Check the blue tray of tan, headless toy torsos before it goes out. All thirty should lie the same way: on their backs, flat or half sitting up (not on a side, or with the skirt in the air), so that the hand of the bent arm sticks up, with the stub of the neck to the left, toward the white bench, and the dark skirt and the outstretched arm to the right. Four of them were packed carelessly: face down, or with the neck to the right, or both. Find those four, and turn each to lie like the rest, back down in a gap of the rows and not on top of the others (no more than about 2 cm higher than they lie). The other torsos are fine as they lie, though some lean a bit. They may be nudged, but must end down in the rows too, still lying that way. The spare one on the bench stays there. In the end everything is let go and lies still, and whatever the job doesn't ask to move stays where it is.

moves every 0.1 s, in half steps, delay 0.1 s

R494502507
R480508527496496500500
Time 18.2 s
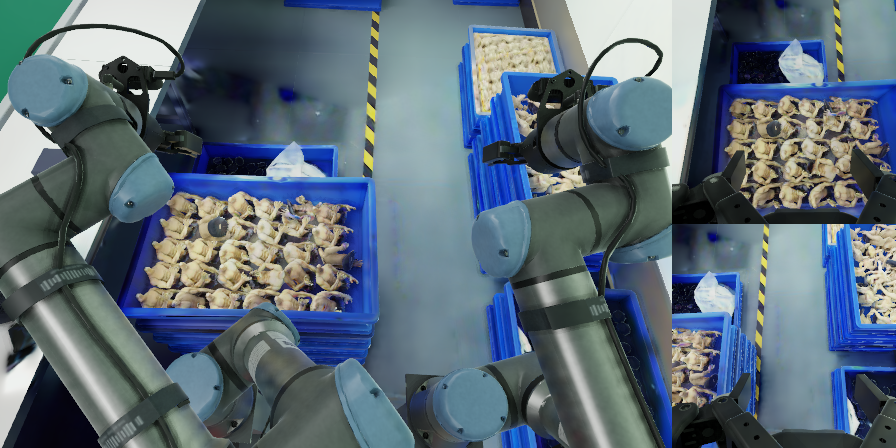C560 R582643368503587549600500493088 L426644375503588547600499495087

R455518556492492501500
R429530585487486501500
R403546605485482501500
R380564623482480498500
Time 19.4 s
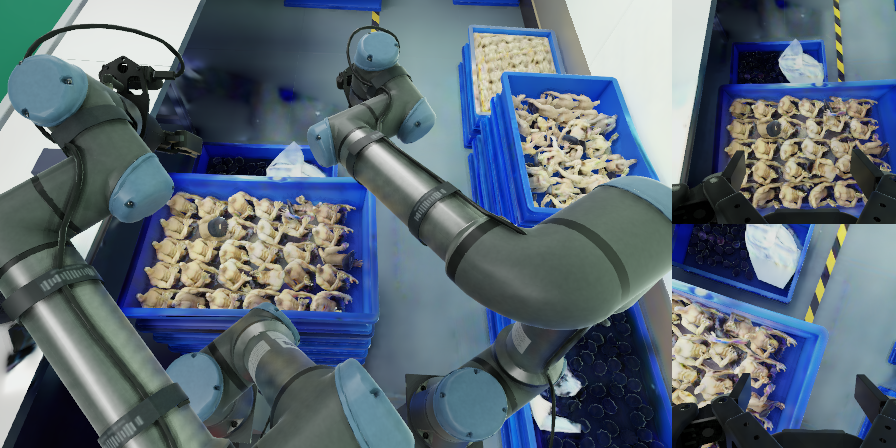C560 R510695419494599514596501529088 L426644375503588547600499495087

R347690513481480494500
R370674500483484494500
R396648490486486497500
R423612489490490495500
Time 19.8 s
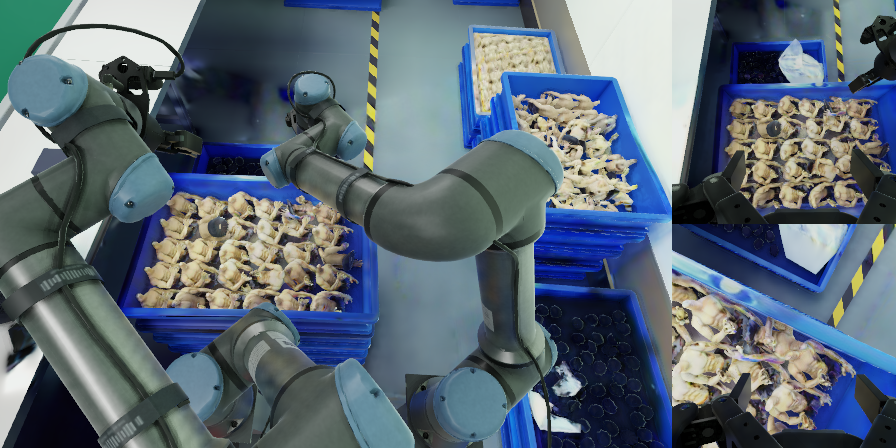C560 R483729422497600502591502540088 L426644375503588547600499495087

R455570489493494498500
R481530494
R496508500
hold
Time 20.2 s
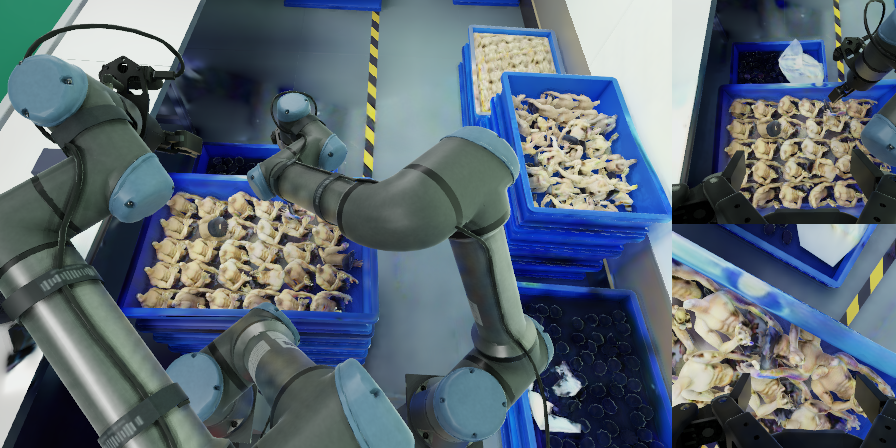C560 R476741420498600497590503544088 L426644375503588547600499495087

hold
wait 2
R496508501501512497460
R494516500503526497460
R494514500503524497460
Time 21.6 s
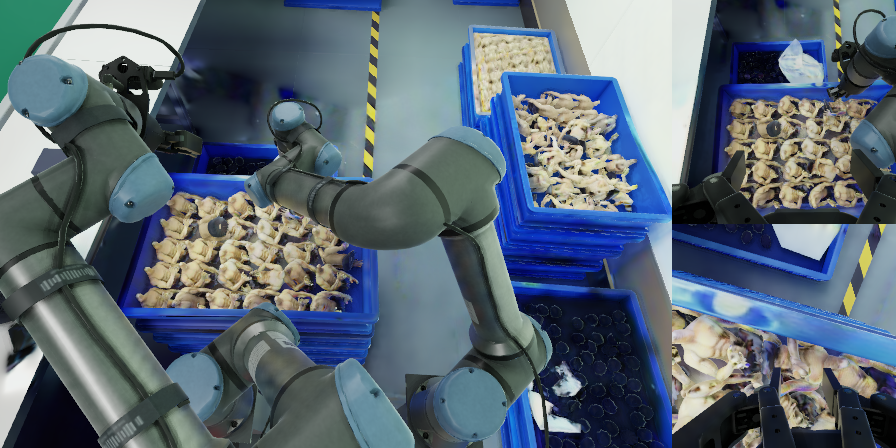C560 R474747421501600499597499523038 L426644375503588547600499495087

R501514497
R501512497
R501512497
R500510500
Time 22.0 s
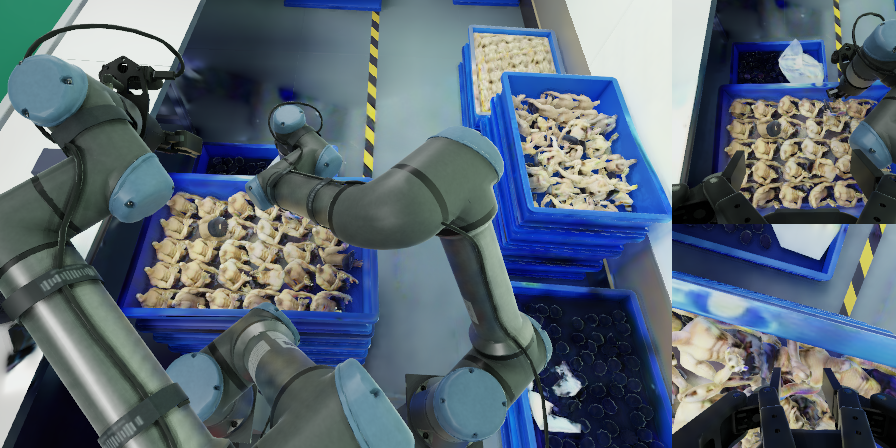C560 R474749421501600499598499522038 L426644375503588547600499495087

R500510500
R500510500
R500506500
R501506497
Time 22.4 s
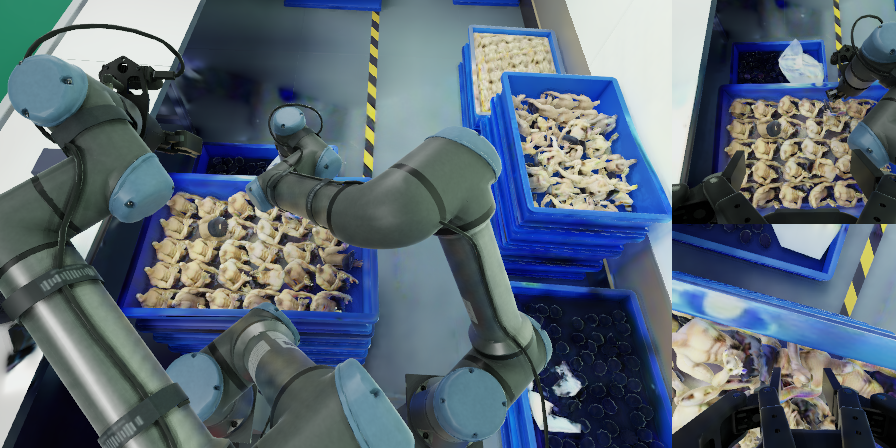C560 R474751421501600499598499522038 L426644375503588547600499495087

R501506497
R500508500
R500508500
R500508500
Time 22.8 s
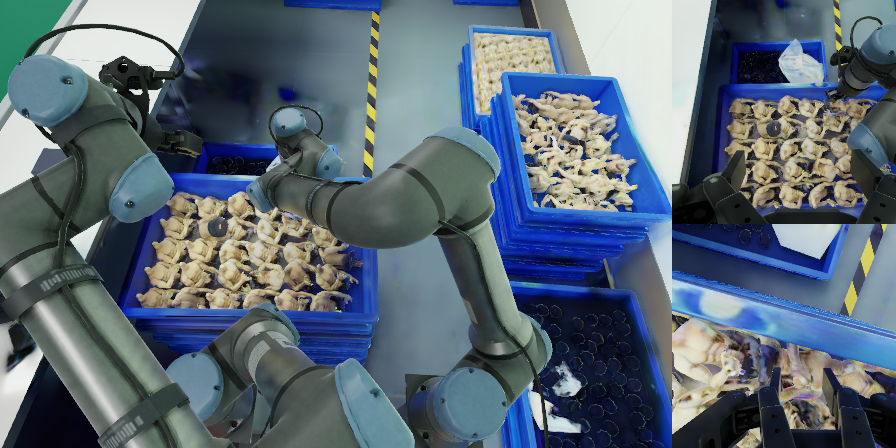C560 R474752421501600499598499522038 L426644375503588547600499495087

R500506500
R501508497
R501506497
R501506497
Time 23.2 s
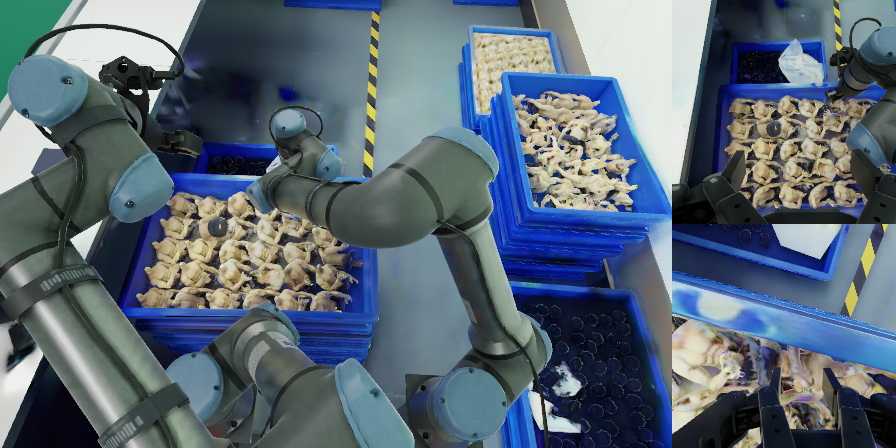C560 R474753421501600499598499522038 L426644375503588547600499495087

R500506500
R500504500499500498461
R500502500500500500461
R500500500500500500462
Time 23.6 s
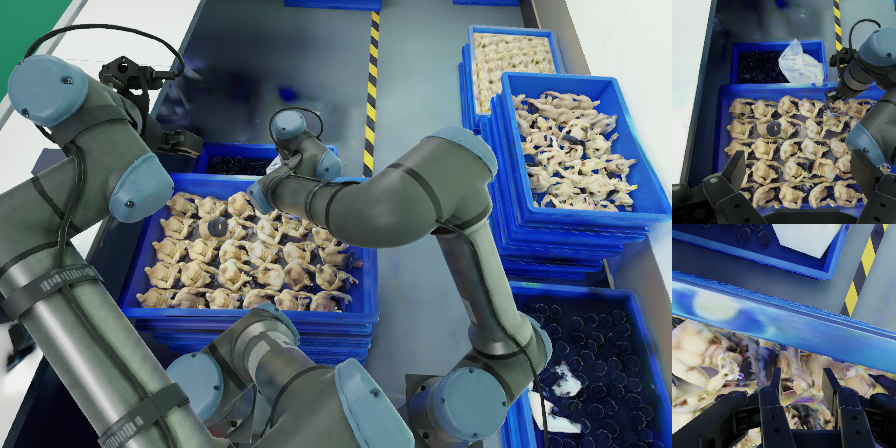C560 R474754421501600499597499522030 L426644375503588547600499495087

R499502498500500500478
R500500500500500500482
R500500500500500500482
R500500500500500500482
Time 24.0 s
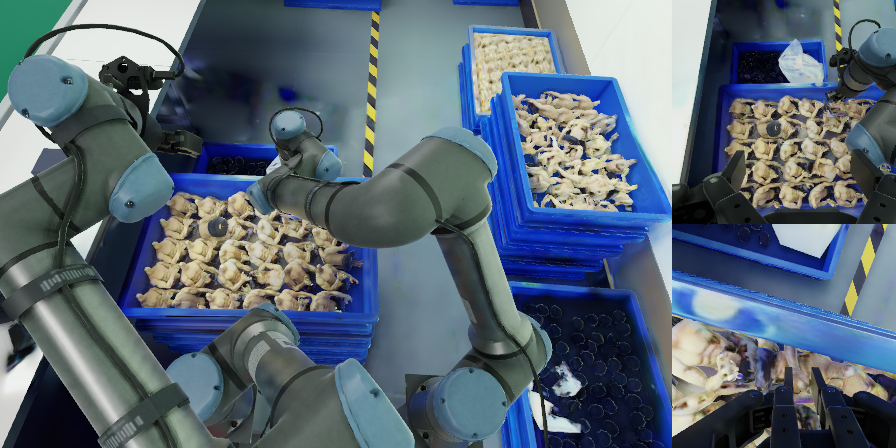C560 R474754421501600499598499522018 L426644375503588547600499495087

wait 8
R499490498501492513490
R498482494499484526490
R499474492498478535490
R499474492498478535490
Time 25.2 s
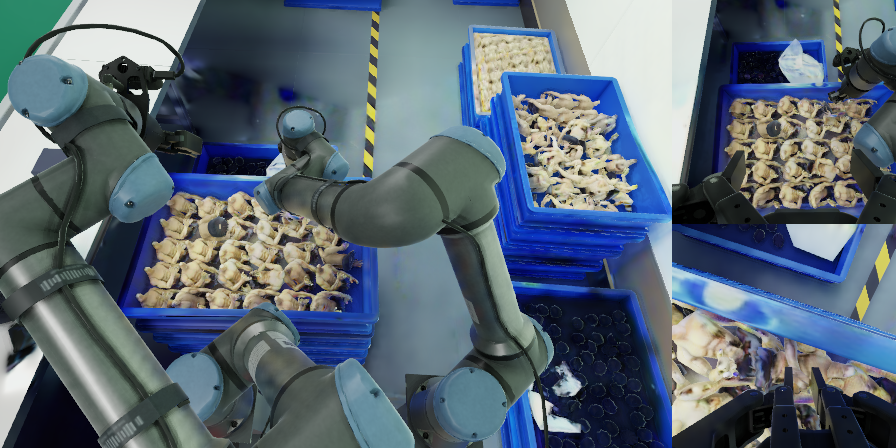C560 R474752420491600499595509528018 L426644375503588547600499495087

R500472494500478534490
R500472494500478534490
R498462494501482525490
R499454496503486518490
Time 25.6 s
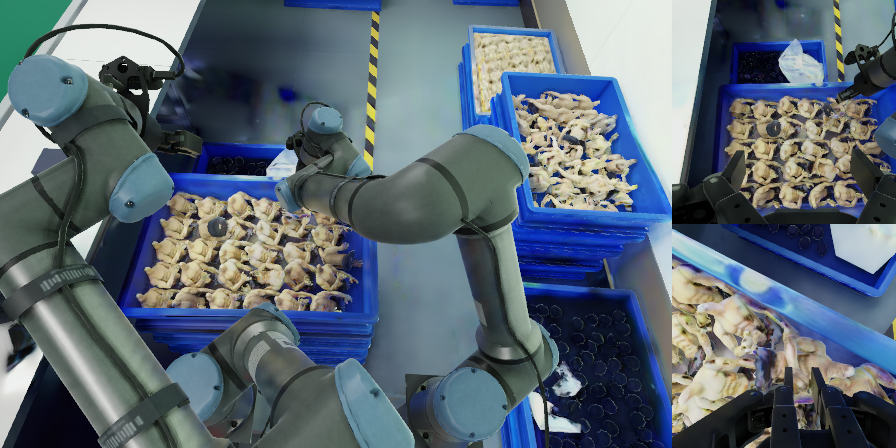C560 R474747418471595495587529541018 L426644375503588547600499495087

R497436499506494504490
R497426499509498495490
R496402500510500488490
R493388498511500489490
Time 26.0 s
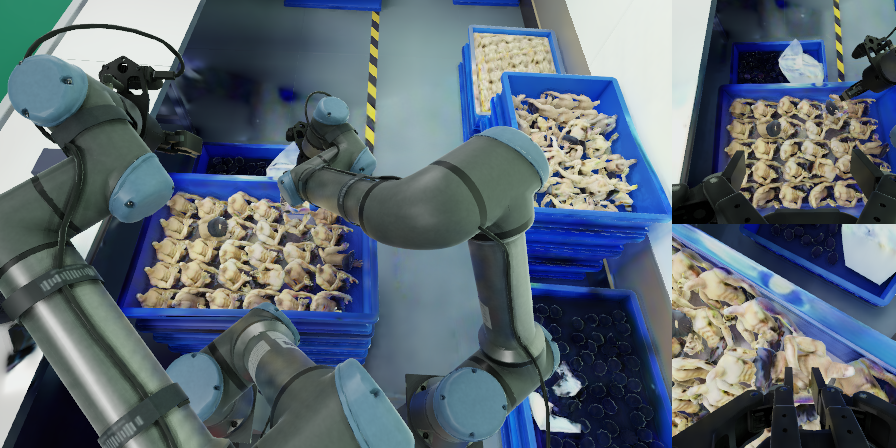C560 R474736418469595497584529546018 L426644375503588547600499495087

R496422500506500493490
R497466499
hold
hold
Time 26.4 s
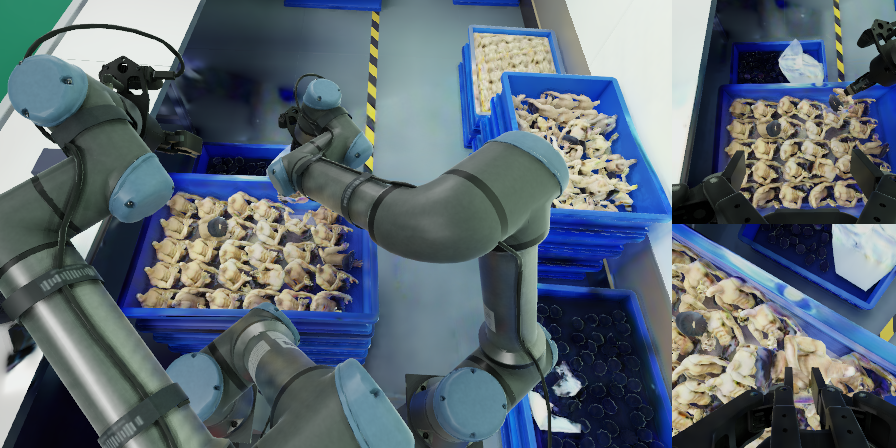C560 R473724418473596500585524547018 L426644375503588547600499495087

hold
R504484481510490505490
R507466463521478511490
R510452447527470515490
R510452447527470515490
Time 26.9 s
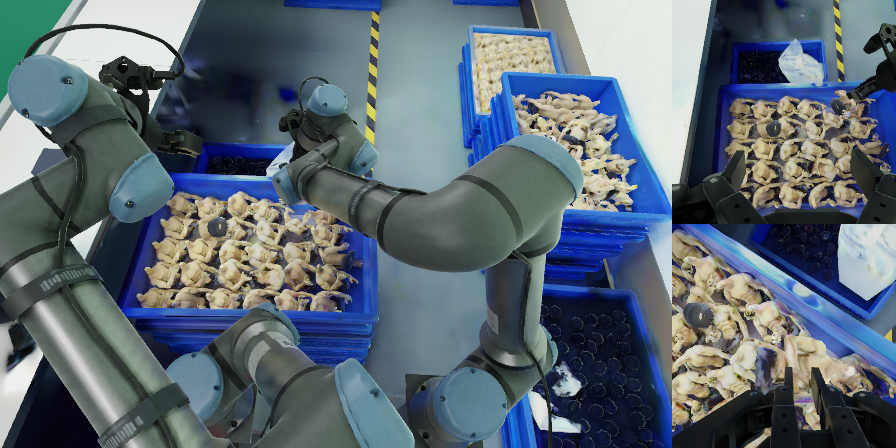C560 R474721413469595506580523556018 L426644375503588547600499495087

R510454447527470513490
R510454447527470513490
R510452447527468513490
R509452445527468513490
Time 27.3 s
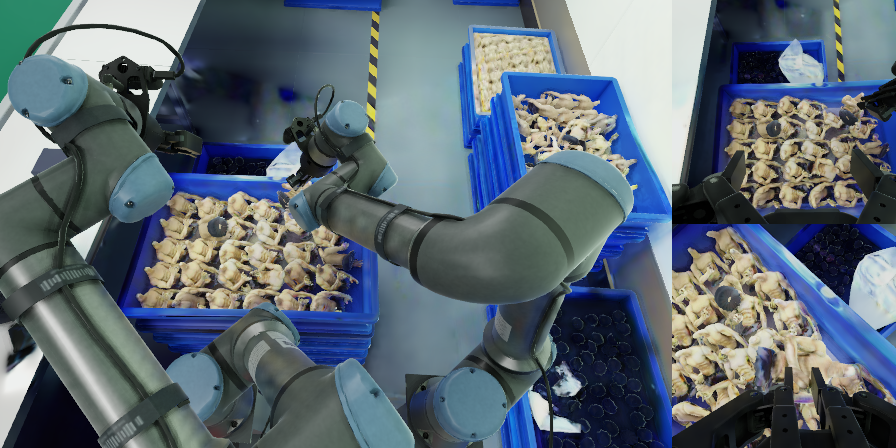C560 R476712404458590514565519573018 L426644375503588547600499495087

R504470466537444501490
R501486487545420489490
R498500501555402481490
R500500500555402481490
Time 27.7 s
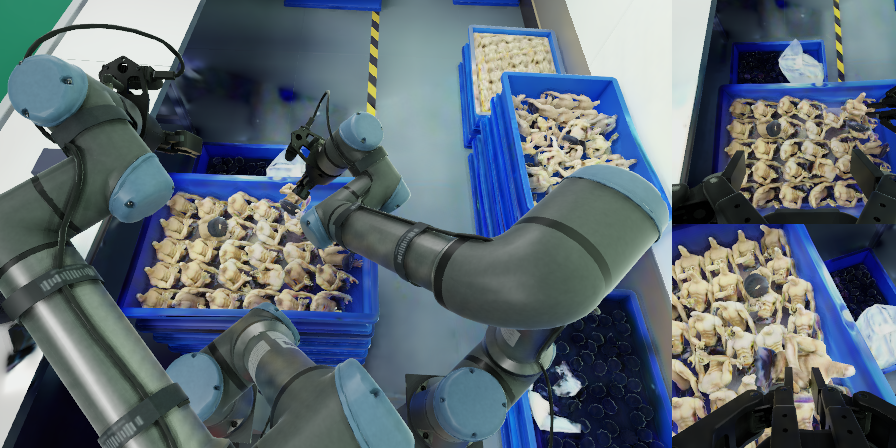C560 R477707398452586518531497595018 L426644375503588547600499495087

R500500500534440489490
R500500500513476495490
hold
hold
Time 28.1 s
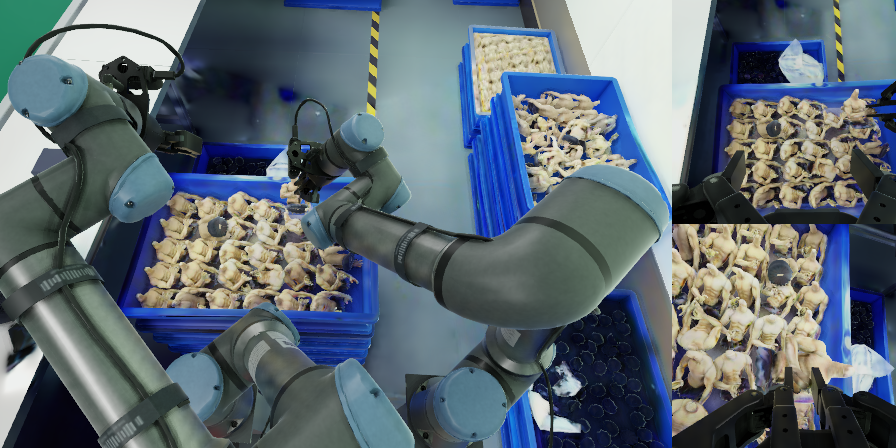C560 R477707398452586518496478597018 L426644375503588547600499495087

hold
L501500502
L500502506498496494500
L502504512494492489500
L503508520489488483500
L506510528485484478500
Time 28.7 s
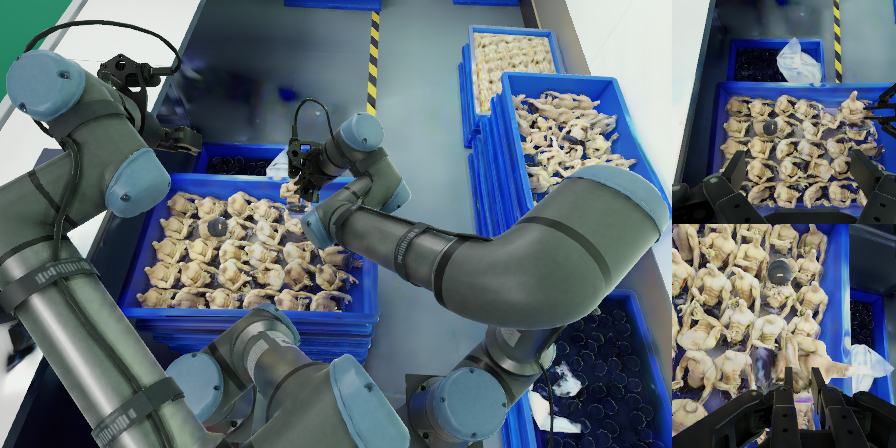C560 R477707398452586518496478597018 L426645376505589545600495498087

L506514534481480473500
L510518539476476471500
L513524544473474469500
L517530549468470467500
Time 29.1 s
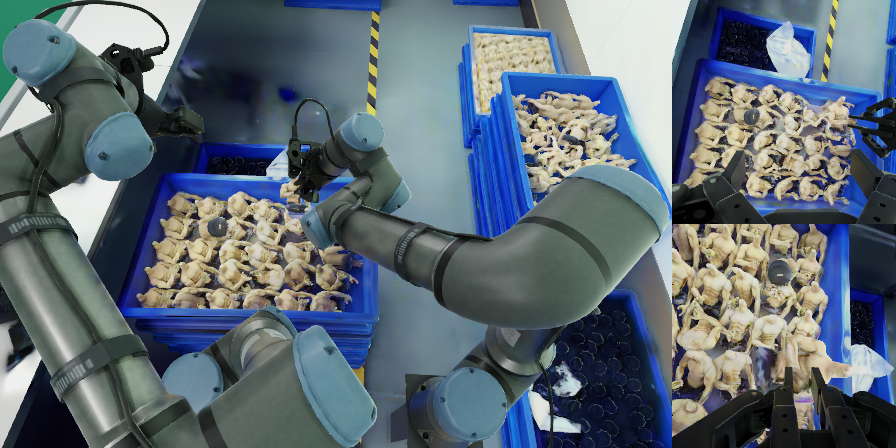C560 R477707398452586518496478597018 L427647383516593535597479513087

L518534553465468469500
L524540557458464469500
L527546560455462472500
L532554563450460474500
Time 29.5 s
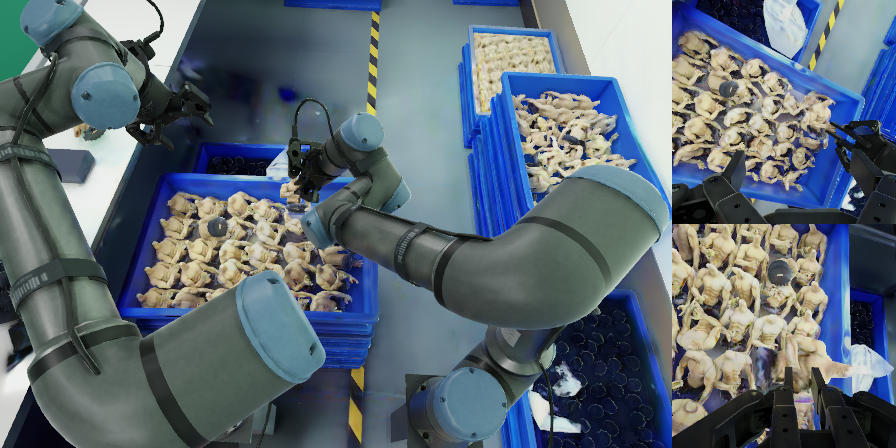C560 R477707398452586518496478597018 L431654393529594517585466540087

L537560563447462477500
L540566562444462481500
L544572560441462486500
L549576556441462490500
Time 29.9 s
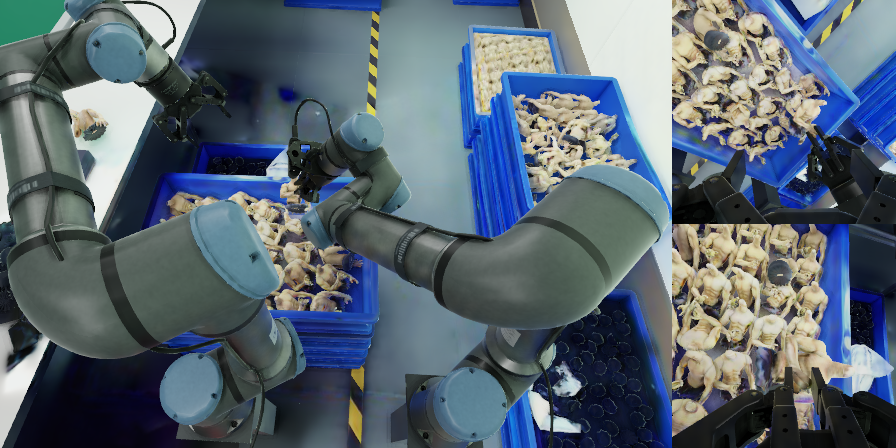C560 R477707398452586518496478597018 L438665404541591493567475570087

L554582552438462496500
L556584547438464500500
L559586544439468504500
L559586537441472507500
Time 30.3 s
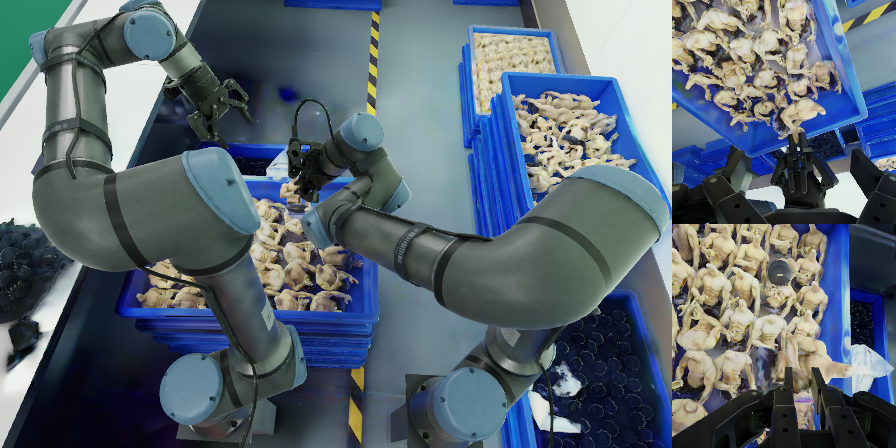C560 R477707398452586518496478597018 L448680414547583469548505588087

L559586531444474511500
L556584524445476512500
L554580518450480515500
L552574512454482515500
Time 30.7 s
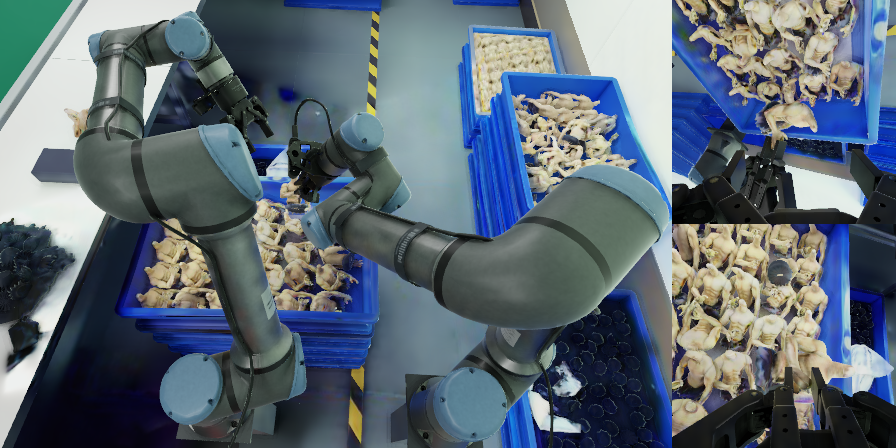C560 R477707398452586518496478597018 L458695419549571449531540586087

L547566510461486515500
L540556504466488513500
L534546504475492512500
L524534502480494510500
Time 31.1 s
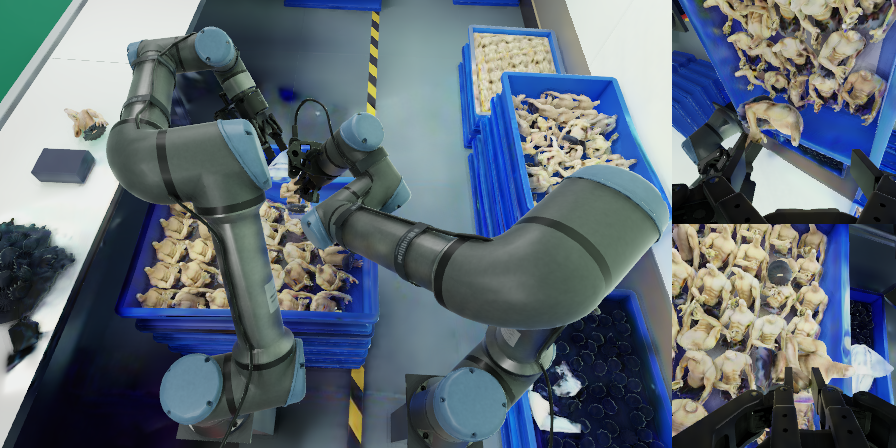C560 R477707398452586518496478597018 L467707421548562438519562576087

L513522501488496507500
L504510500494498502500
hold
hold
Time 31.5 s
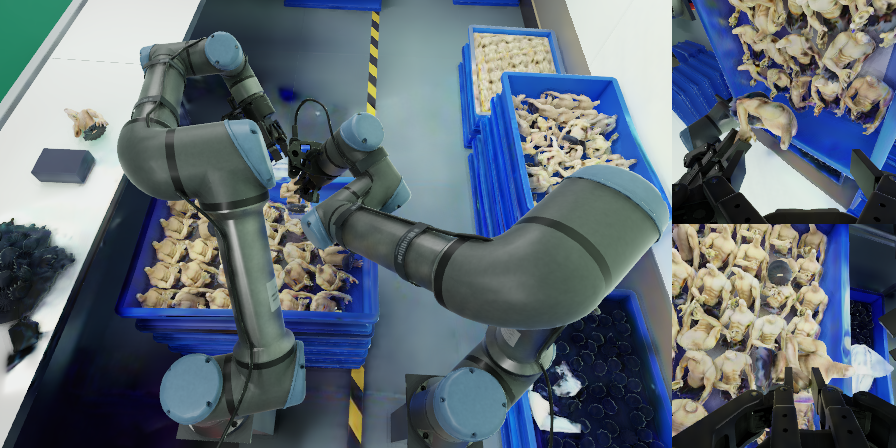C560 R477707398452586518496478597018 L469710421547559434515568572087

hold
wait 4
L505504492500502500460
L510508486498504501460
L512508481499504503460
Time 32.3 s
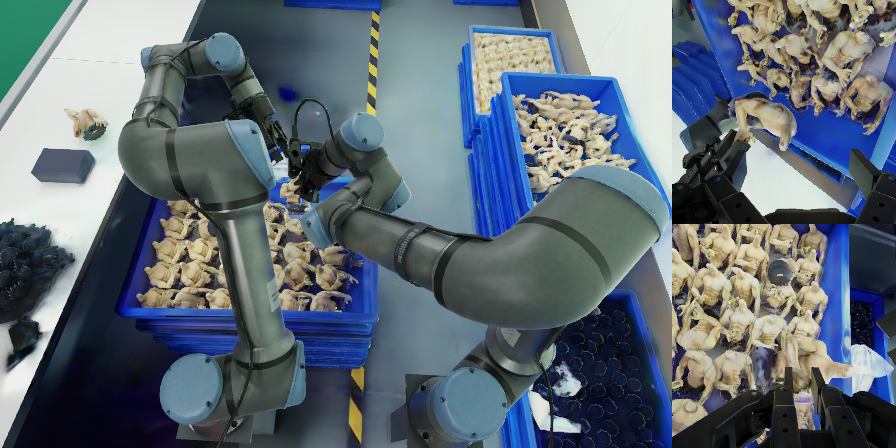C560 R477707398452586518496478597018 L470711421547559434516568572078

L511504483499502503472
L509504484499502503487
L508504486
L508504488
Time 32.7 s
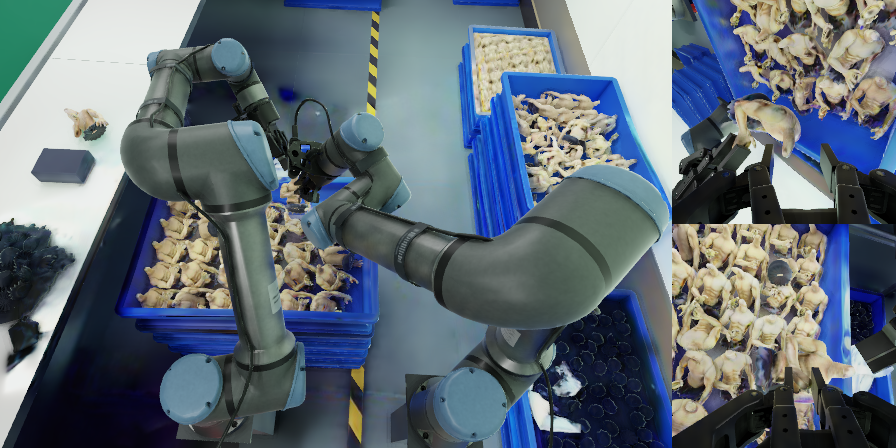C560 R477707398452586518496478597018 L472713418545558432516569571042

L505502492
L503500492
L503502492
L505502492
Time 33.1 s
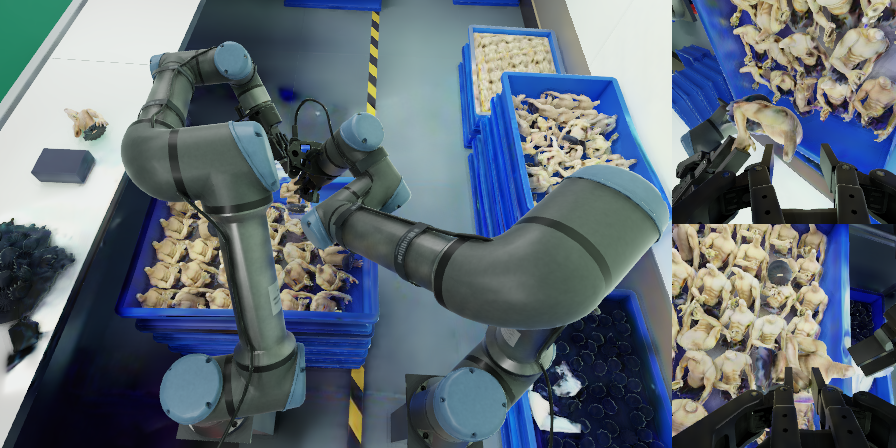C560 R477707398452586518496478597018 L473714416545558432516569570042

L506502493
L504502494
L504502494
L502502495
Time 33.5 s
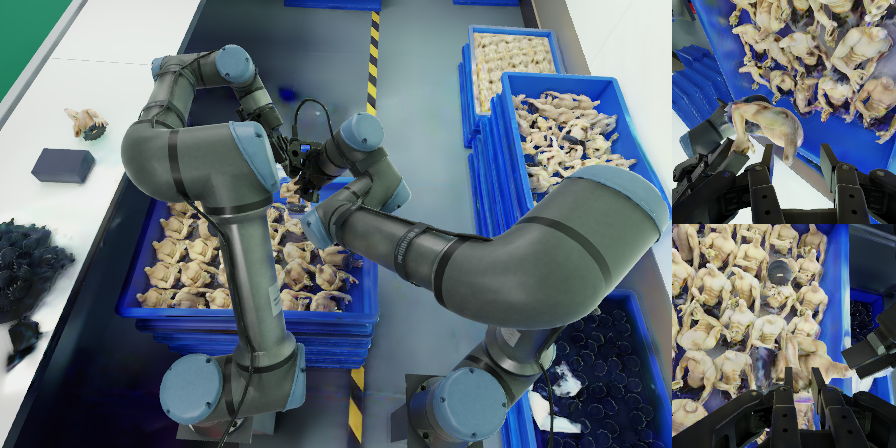C560 R477707398452586518496478597018 L473715415545558432516569570042

L502500495
L502500495
L502500495
L503500497
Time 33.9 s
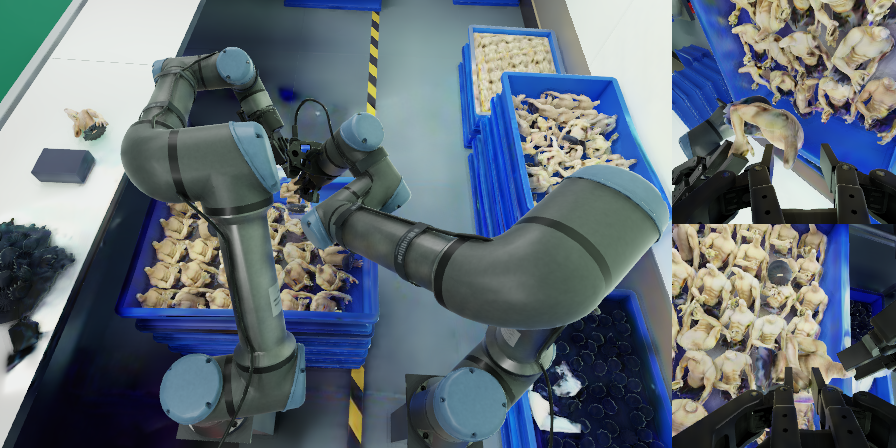C560 R477707398452586518496478597018 L474716414545558432516569570042

L503500497
L503500497
L502500495
L502500495
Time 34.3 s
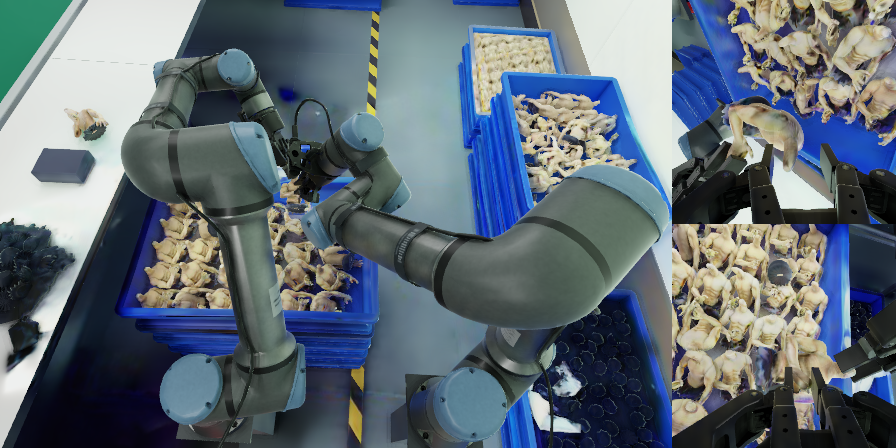C560 R477707398452586518496478597018 L474716413545558432516569570042

L502498495
L503500497
L503500497
L503498497501502502460
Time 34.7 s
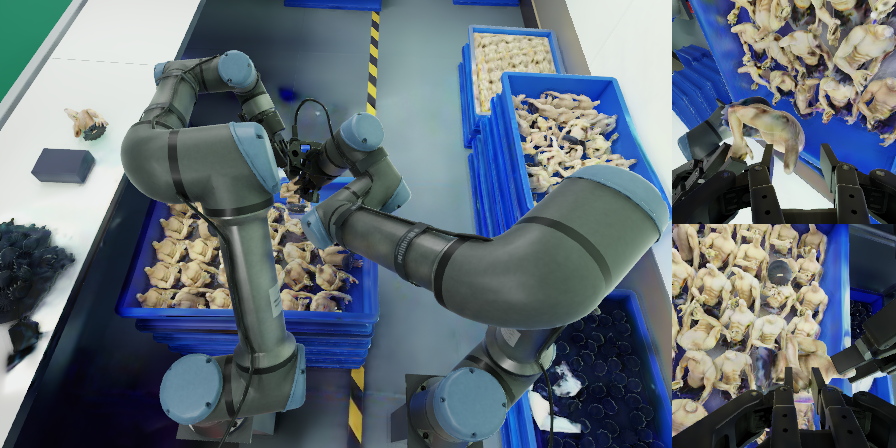C560 R477707398452586518496478597018 L475717413545558432516569570042

L501496497501502502460
L500496500501502502460
L498496501500500500475
L498500505502500499486
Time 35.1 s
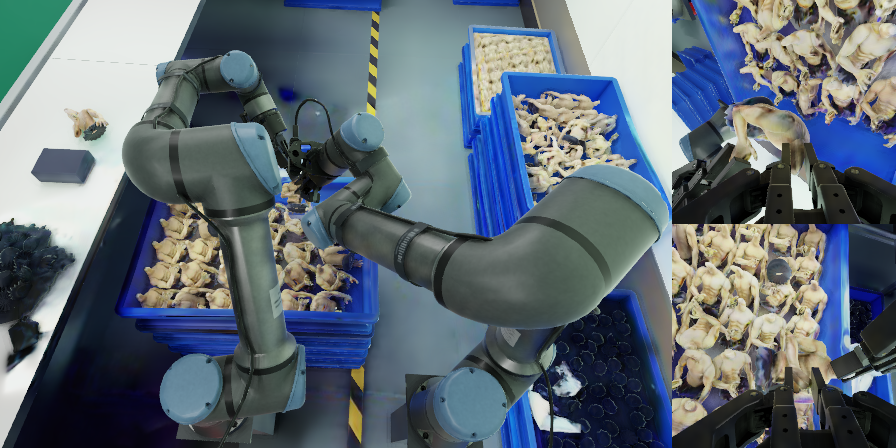C560 R477707399452586518496477597018 L475716412544558431517570570014

L497502503502500499486
L497502503500498500486
L497502503
L497502503
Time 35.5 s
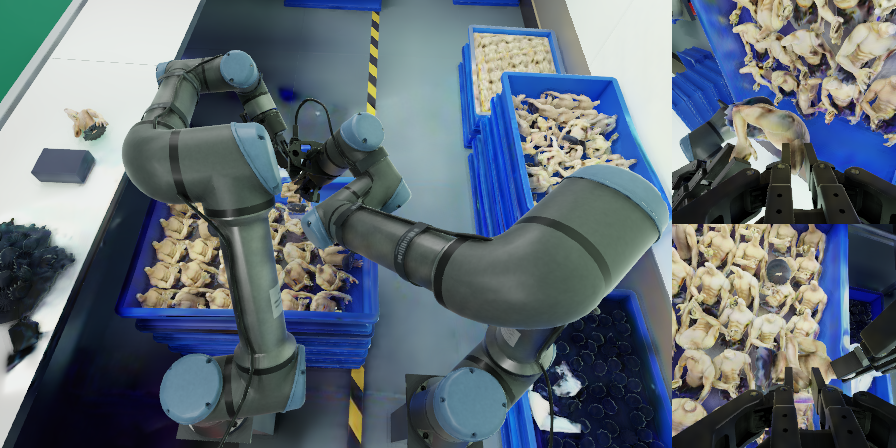C560 R477707399452586518496477597018 L475716412544558431517570570014

L497502503
L497502503
L497502503
L497502503
L497502503
L497502503
L497502503
L497502503
L497502503
L497502503
R499500496500498500527 L497502503
R499500496500498500527 L497502503
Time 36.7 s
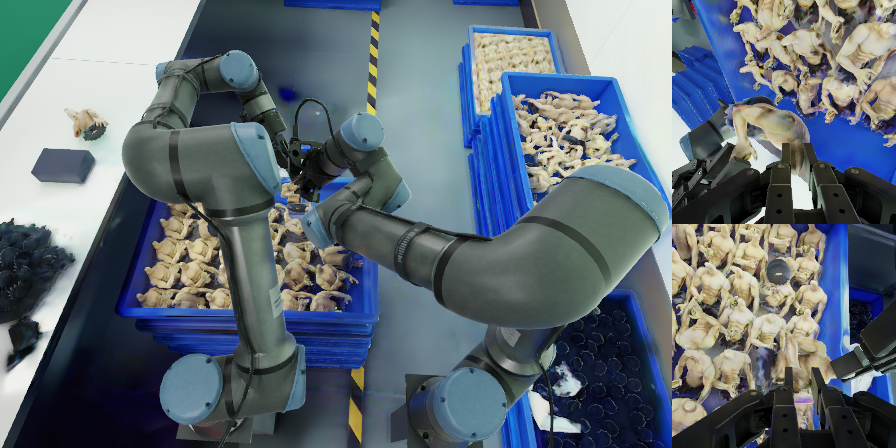C560 R477707399452586518496477597018 L475716412544558431517570570014

R499500496500500500527 L497502503
R499500498500500500518
R500500500500500500506
hold
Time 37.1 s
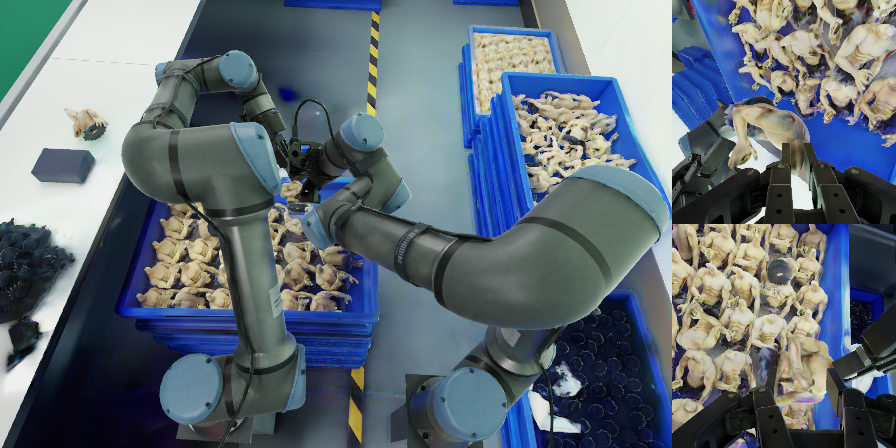C560 R477707398452586518496477597045 L475716412544558432516569570013

hold
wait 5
R513478495
R524456491
R534438487500500500540
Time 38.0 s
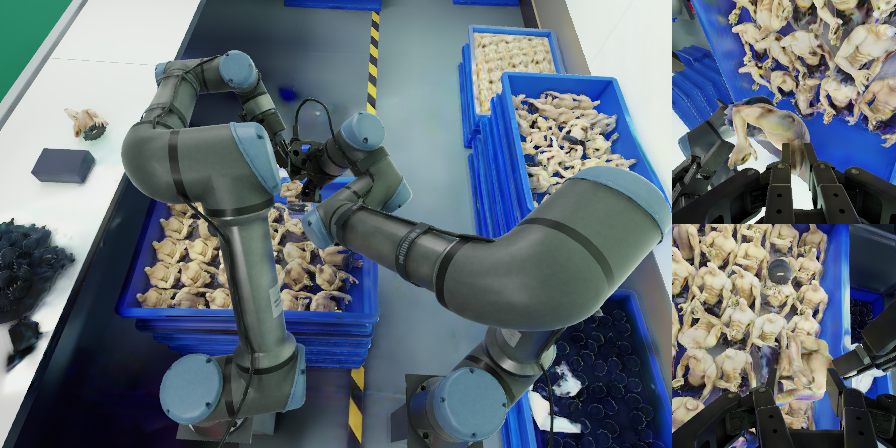C560 R478706398452586518496478597045 L475716412544558432516569570013

R534438487500500500540
R545430483500500500540
R554422479500500500529
R560416477501500502517
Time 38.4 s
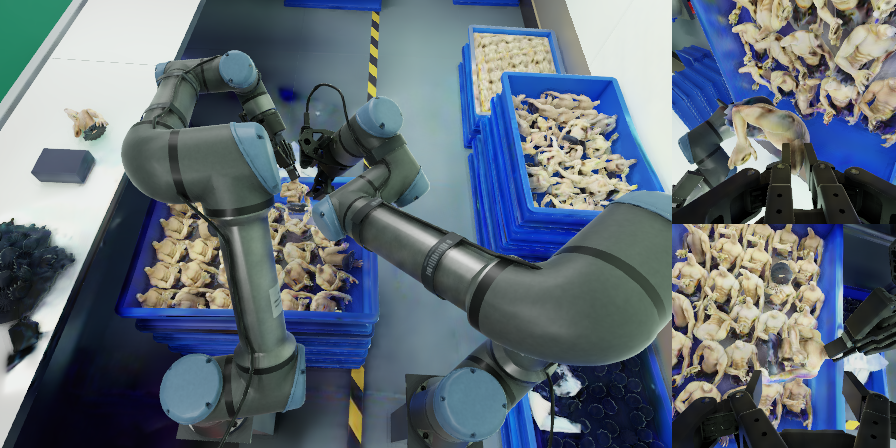C560 R486694395453586518496478597077 L475716412544558432516569570013

R560418477
R537448486
R517478494
R499498498
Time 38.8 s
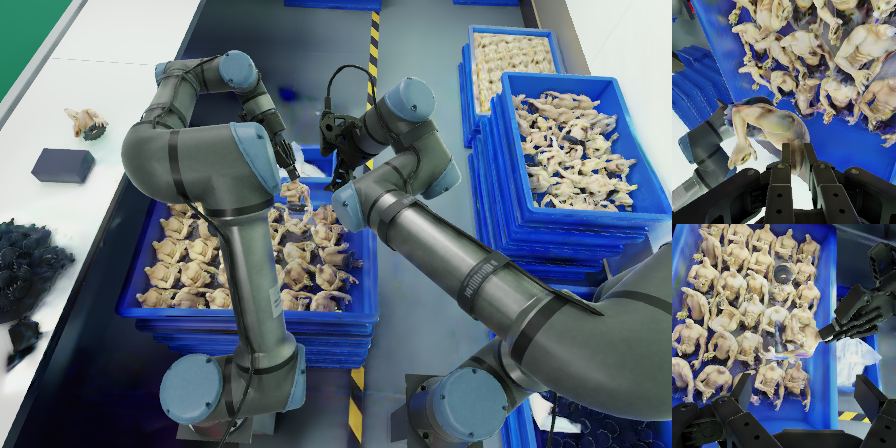C560 R495682392452586518496478597087 L475716412544558432516569570013

hold
L498502501501500502490
L497506503502494506490
L492514507502486512490
L489520511505476518490
L484526515504470522490
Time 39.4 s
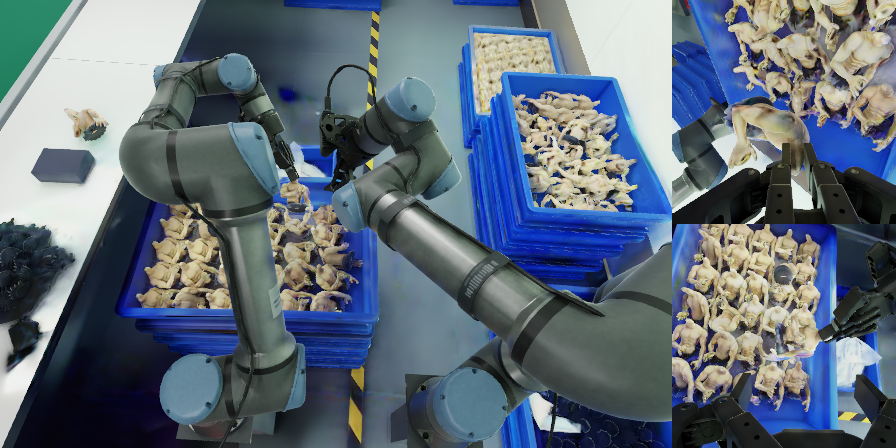C560 R495681392452586518496478597087 L474719413545561435509569571013

L480530516505462524490
L477532517505456526490
L477532517506450528490
L475530518504446528490
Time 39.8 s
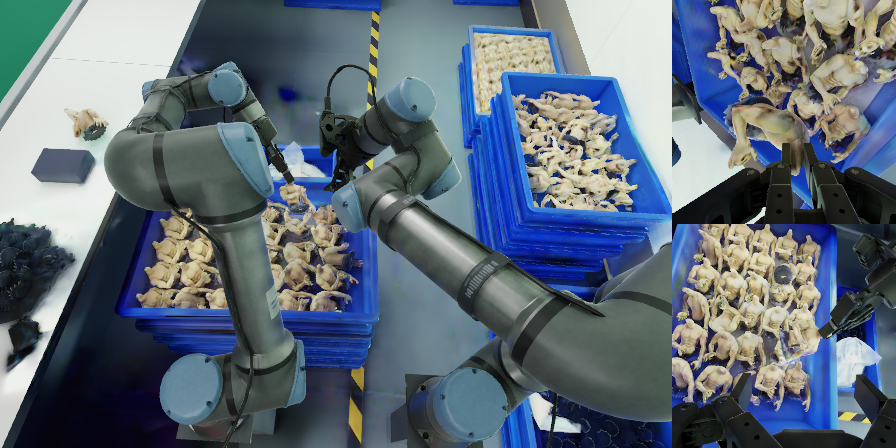C560 R495681392452586518496478597087 L470725416549571449480566572013

L472528517504442526490
L470524516505440524490
L471520513505440519490
L472514511505440518490
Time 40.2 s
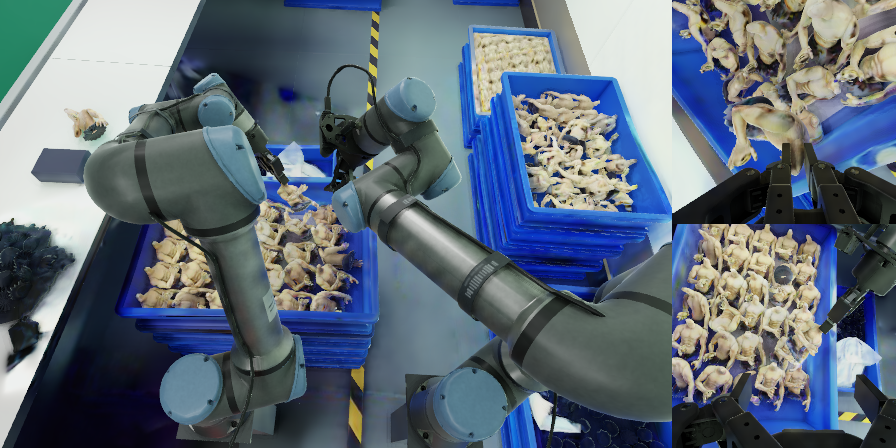C560 R495681392452586518496478597087 L465730420552580470444558559013

L475510507503440514490
L475506503504442511490
L477502500503446507490
L480498499504452505490
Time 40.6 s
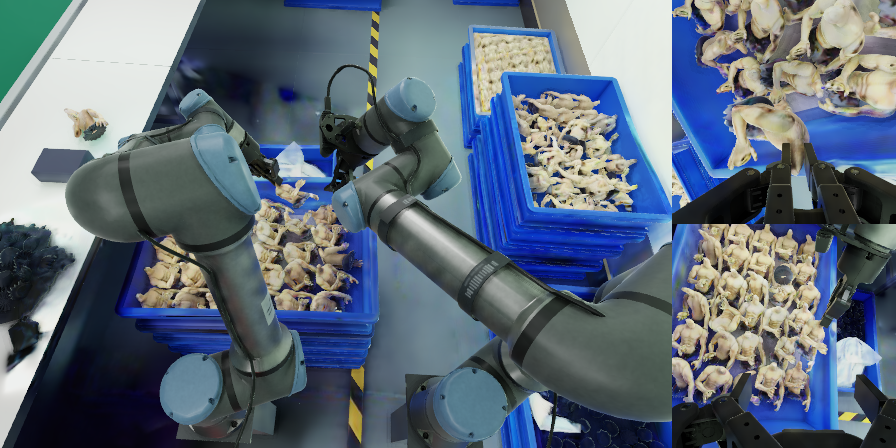C560 R495681392452586518496478597087 L460733421552585492421551535013

L484496497503460501490
L488496496503466501490
L490496497502476499490
L495496498502484499490
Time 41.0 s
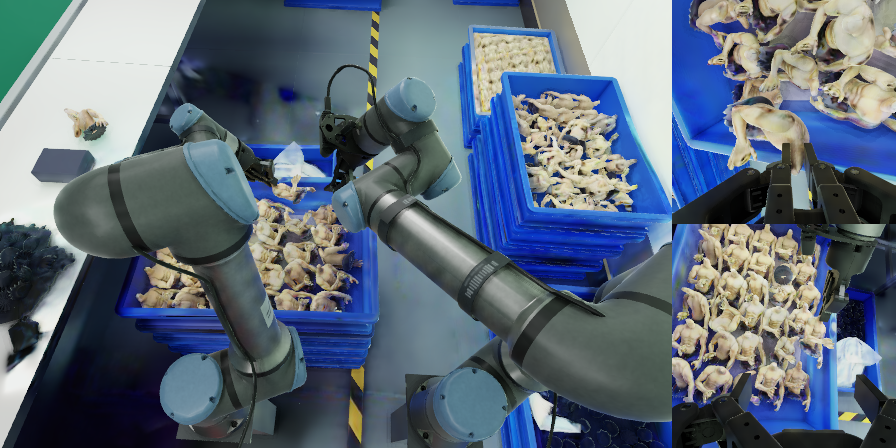C560 R495681392452586518496478597087 L457733420551586506414550514013

hold
hold
hold
hold
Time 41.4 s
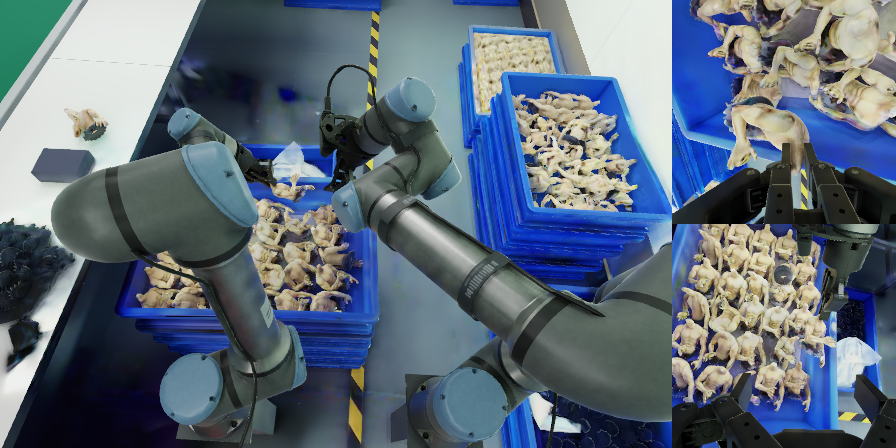C560 R495681392452586518496478597087 L457732420551586509414550510013

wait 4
L506504504499504509490
L511510507498506518490
L514514510498508524490
L508518505498504518490
L505520502500504511490
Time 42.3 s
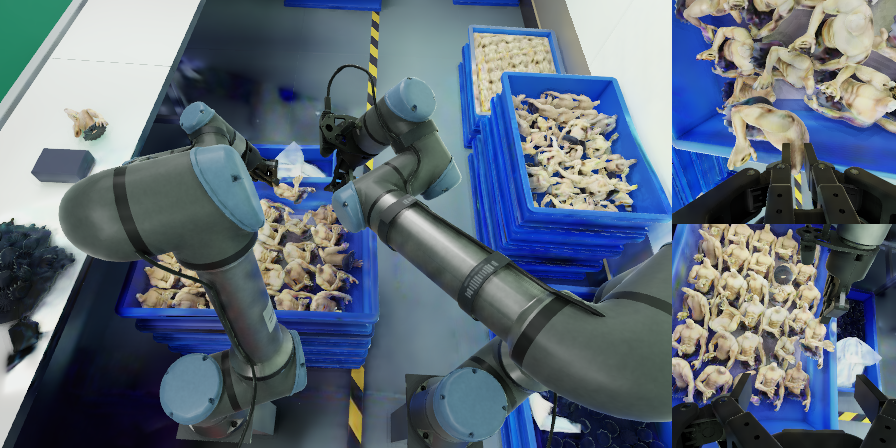C560 R495681392452586518496478597087 L459734421542591507410541513013

L503524501500502506490
L502526499500502506490
L502526499498502507490
L502524499498502505490
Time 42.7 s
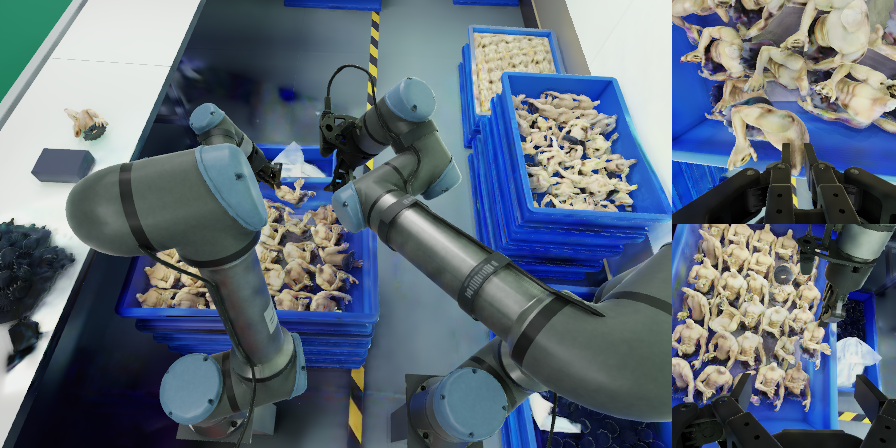C560 R495681392452586518496478597087 L459738421537592507408536515013

L503524501498502505490
L501524502500502506490
L501516502
L502516499
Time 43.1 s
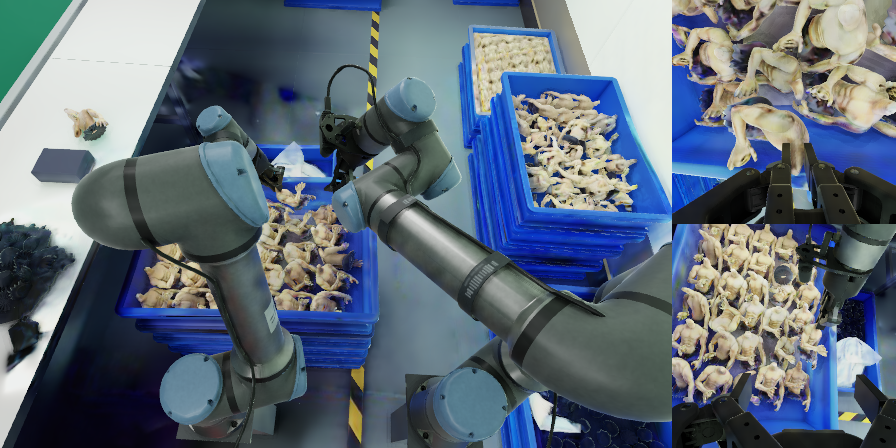C560 R495681392452586518496478597087 L460741422534594506407533516013

L503520501500502504490
L503526501500502506490
L502524499500502506490
L502520499500502504490
